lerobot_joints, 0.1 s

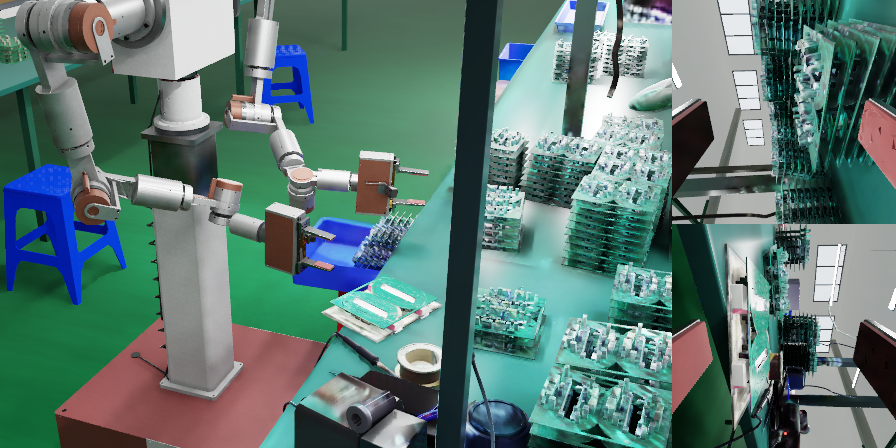R joints 92 -101 -128 -63 -109 51 22, 437 -128 67, 99 -14 -6, 5 -2 100, 71. L joints -89 -107 137 -61 106 68 -16, 575 148 140, 96 28 -6, -6 -1 -100, 73. Torso joints 140. Base. Camera 1069 -1702 918, -33 85 -42, 93 36 0
{"right_j1.pos": 92.4, "right_j2.pos": -101.0, "right_j3.pos": -128.3, "right_j4.pos": -62.7, "right_j5.pos": -108.8, "right_j6.pos": 50.7, "right_j7.pos": 22.1, "right_grip.pos": 85, "left_j1.pos": -88.9, "left_j2.pos": -107.0, "left_j3.pos": 137.3, "left_j4.pos": -61.3, "left_j5.pos": 106.0, "left_j6.pos": 68.1, "left_j7.pos": -15.9, "left_grip.pos": 87, "t1.pos": 140.0, "forward.pos": 0.0, "left.pos": 0.0, "turn_left.pos": 0.0}

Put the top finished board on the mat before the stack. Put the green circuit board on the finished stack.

{"right_j1.pos": 96.4, "right_j2.pos": -103.3, "right_j3.pos": -128.7, "right_j4.pos": -56.1, "right_j5.pos": -106.5, "right_j6.pos": 56.8, "right_j7.pos": 22.5, "right_grip.pos": 54, "left_j1.pos": -91.6, "left_j2.pos": -104.1, "left_j3.pos": 140.0, "left_j4.pos": -59.2, "left_j5.pos": 101.3, "left_j6.pos": 70.5, "left_j7.pos": -17.9, "left_grip.pos": 56, "t1.pos": 140.0, "forward.pos": 0.0, "left.pos": 0.1, "turn_left.pos": 0.0}
